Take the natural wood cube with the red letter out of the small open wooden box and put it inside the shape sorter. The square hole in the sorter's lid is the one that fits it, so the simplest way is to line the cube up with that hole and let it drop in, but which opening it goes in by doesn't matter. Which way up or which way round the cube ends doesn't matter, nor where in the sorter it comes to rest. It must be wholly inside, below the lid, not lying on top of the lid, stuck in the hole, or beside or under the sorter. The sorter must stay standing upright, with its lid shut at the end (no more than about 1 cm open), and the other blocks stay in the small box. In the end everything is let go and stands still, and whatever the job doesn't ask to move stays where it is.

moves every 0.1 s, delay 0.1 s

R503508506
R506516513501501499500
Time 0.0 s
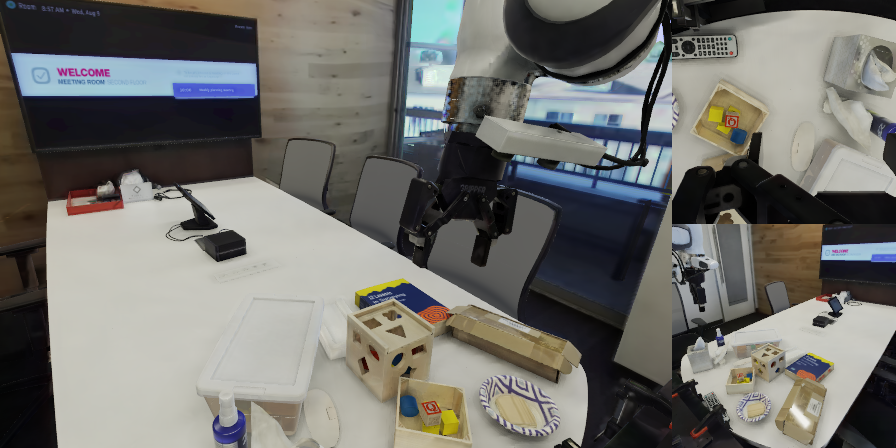C521 R533552358490599488407486465088e631443301

R509526522502502499491
R512534530502502498491
R513534531502502498494
R513536532502501498494
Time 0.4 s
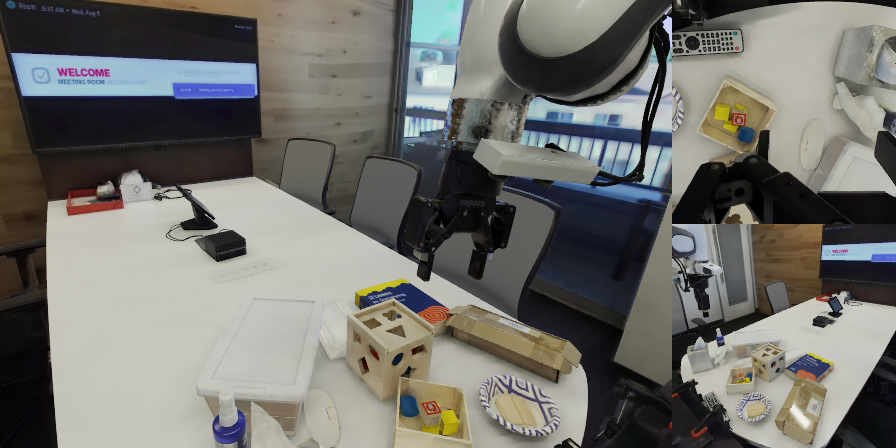C521 R535559363491599490406488468078e628443304

R513537533502501498494
R513538534502501498495
R510529527
R510530527502500498493
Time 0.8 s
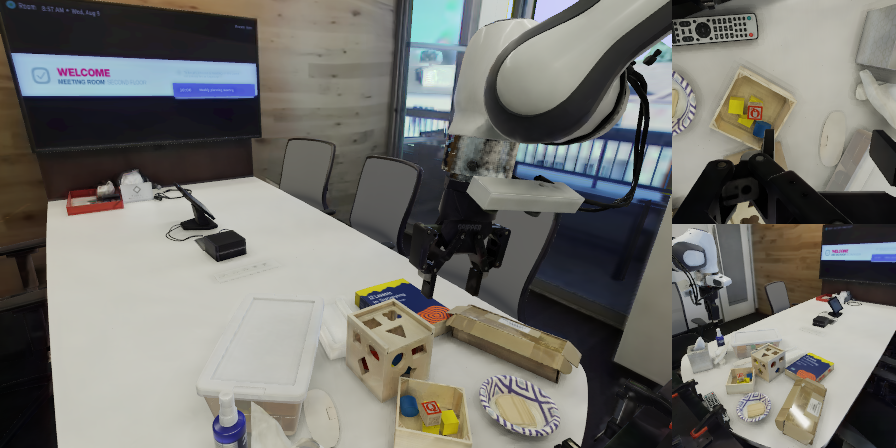C521 R539569371492599491405490470072e622442311

R510531528502500498493
R511536531503501498495
R509529525
R509533524502501499493
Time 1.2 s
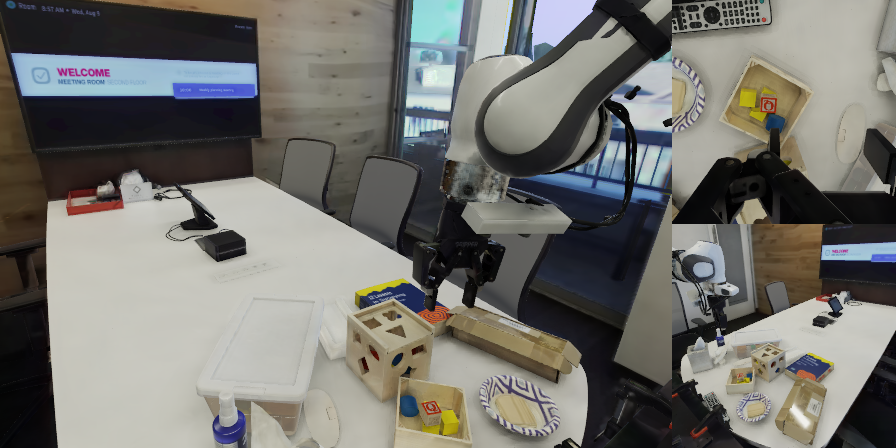C521 R542578378494600493404492471065e617443319

R508535523502501499493
R509540525502502498493
R507532521
R506536518501502498495
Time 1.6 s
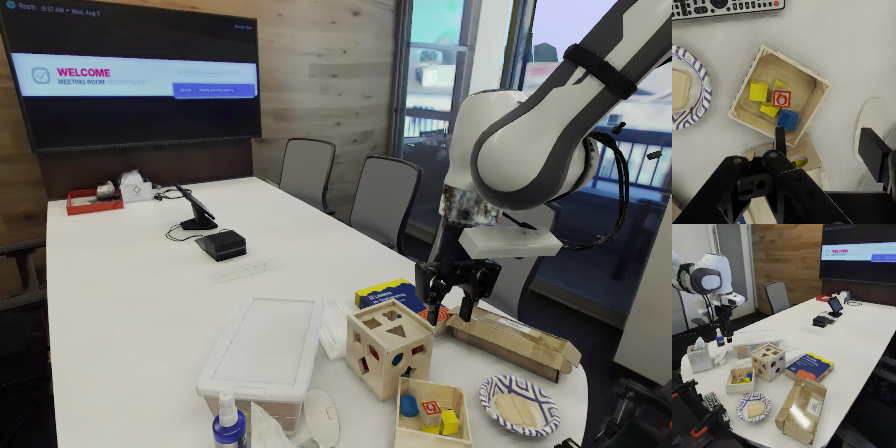C521 R545588383495600495404494472058e612445327

R503538518502503498495
R502544518502503498495
R500535515502503499500
R498538513501503499500
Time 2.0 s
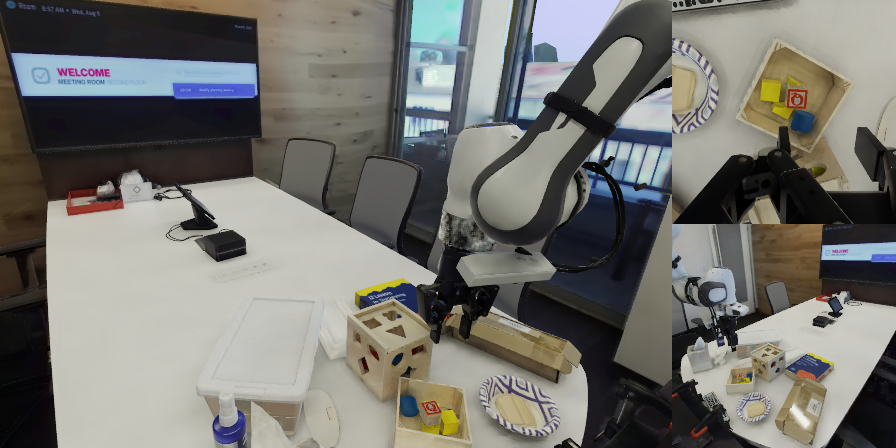C521 R547599386497600496404496473053e606448336

R497541512502504499500
R496546511502504498500
R496538508502503499500
R494537506501503499500
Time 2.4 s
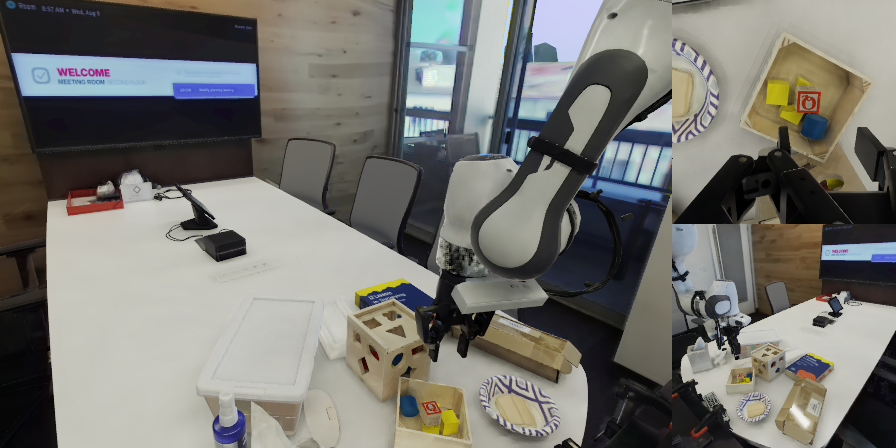C521 R548611388498600498403498476053e600453345

R494533507502502499500
R494531507502502499500
R495528507502502499500
R495524506
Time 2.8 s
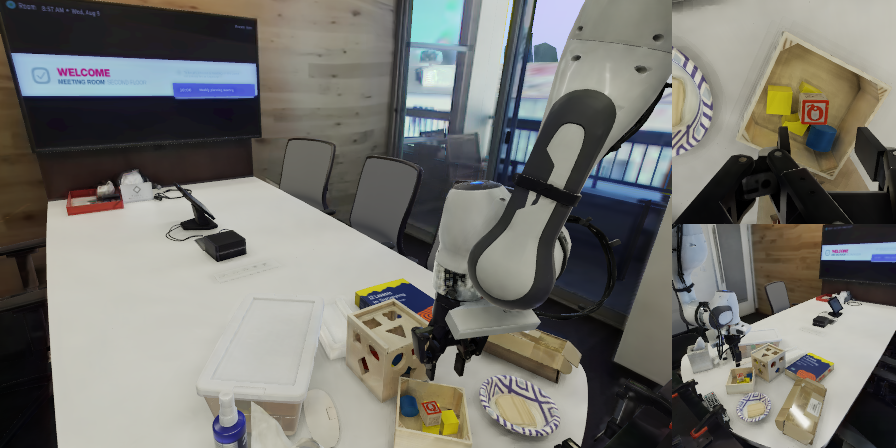C521 R548620388499600498403499478053e593459350

R495520507
R496516507
R496513507
R496512506
